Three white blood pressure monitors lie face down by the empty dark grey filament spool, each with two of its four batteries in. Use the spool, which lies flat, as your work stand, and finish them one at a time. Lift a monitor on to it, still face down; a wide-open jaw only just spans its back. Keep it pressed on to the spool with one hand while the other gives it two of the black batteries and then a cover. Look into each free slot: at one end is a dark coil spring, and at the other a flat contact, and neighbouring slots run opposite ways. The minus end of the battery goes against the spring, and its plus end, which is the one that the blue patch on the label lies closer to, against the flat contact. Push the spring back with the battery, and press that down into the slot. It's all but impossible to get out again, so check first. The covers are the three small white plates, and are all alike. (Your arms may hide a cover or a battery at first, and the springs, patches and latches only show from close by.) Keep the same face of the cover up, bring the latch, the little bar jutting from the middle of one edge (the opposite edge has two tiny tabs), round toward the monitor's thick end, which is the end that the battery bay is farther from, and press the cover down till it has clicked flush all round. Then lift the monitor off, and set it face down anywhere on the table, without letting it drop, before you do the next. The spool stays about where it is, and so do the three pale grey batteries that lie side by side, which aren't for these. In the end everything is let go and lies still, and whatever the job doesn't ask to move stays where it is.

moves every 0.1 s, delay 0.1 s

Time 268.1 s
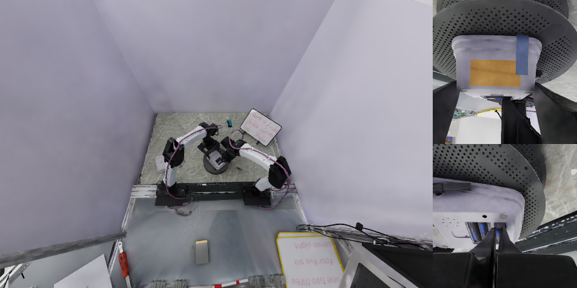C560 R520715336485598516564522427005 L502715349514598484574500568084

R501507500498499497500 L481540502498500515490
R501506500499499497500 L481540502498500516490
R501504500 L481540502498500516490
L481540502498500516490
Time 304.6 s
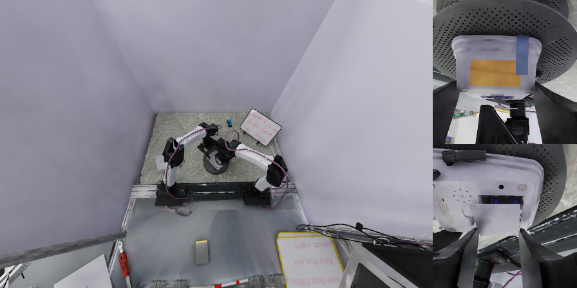C560 R512712334487597520565523428045 L502715349514598484573500568084

L481540502498500516490
L481540502498500515490
L481540503498500515490
L481540503498501516490
L481540502498501516490
L481540502498501515490
R499502499498503500490 L481540503498501515490
R498504498496505501490 L481540503498500516490
R499506498496505501490 L481540502498500516490
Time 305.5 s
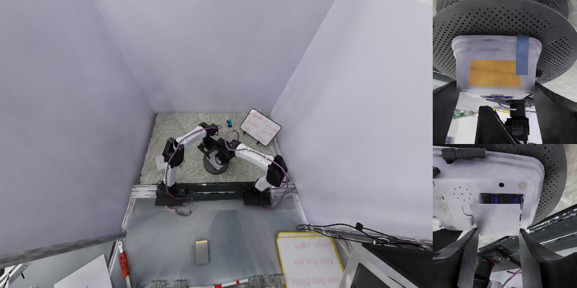C560 R512711334486597519565523428045 L502715349514598484573500568084

R499508499496504500490 L481540502498500516490
R500509500497504499490 L481540503498501515490
R500511500497503498490 L480540503498501515490
R500511500497503498490 L481540503498501515490
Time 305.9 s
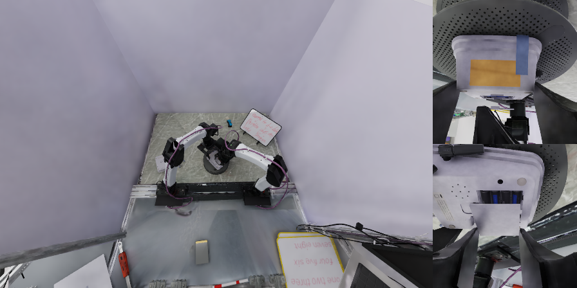C560 R511711333486597518564523427045 L502715349514598484573500568084

R501511500497503498490 L481540502498500516490
R501510500497503498490 L481540502498500516490
R501510500497503498490 L481540502498501516490
R501509500498503498490 L481540503498501516490
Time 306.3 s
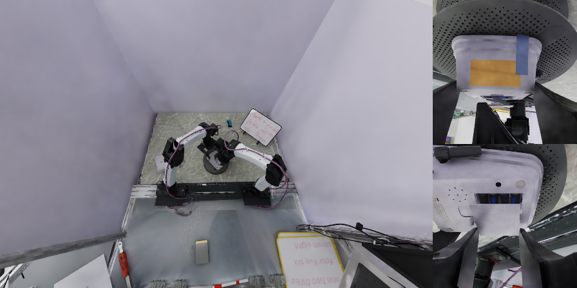C560 R511713333487598516564521426045 L502715349514598484573500568084

R501508500498503498490 L481540503498501515490
R501507500498503498490 L481540503498500515490
R501507501498503499490 L481540503498500516490
R501507501498503499490 L481540502498500516490
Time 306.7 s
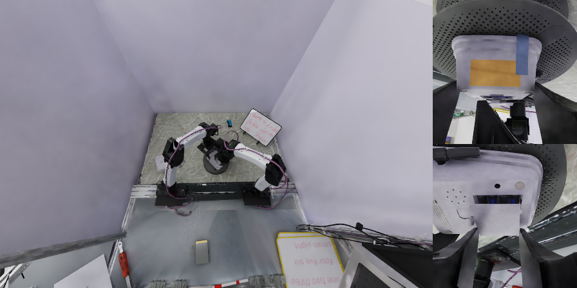C560 R511713333487598516564520426045 L502715349514598484573500568084

R501505500 L481540502498501516490
R500505500 L481540503498501515490
R500504500 L481540503498501515490
R500503500 L481540503498500516490
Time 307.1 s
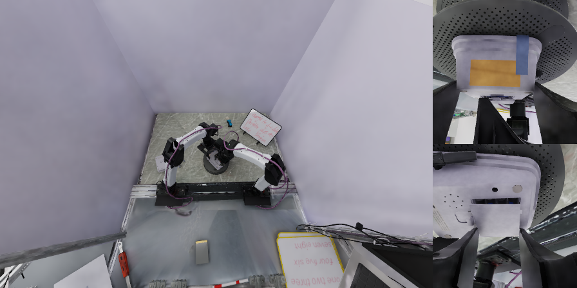C560 R512714333489598515563519425045 L502715349514598484573500568084

L481540502498500516490
L481540502498500516490
R500501500500500500514 L481540503498501515490
R500501500500500500512 L481540503498501515490
